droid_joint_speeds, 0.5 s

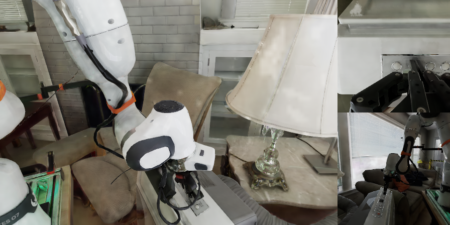R joints -26 18 10 -149 -18 179 -2, 468 -96 269, 20 -2 -98, -3 100 -2, 0. Camera 240 -461 793, 35 82 -46, 91 -41 -2

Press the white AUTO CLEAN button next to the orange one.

[0.00, -0.21, 0.23, -0.12, 0.10, -0.07, 0.11, 1.00]
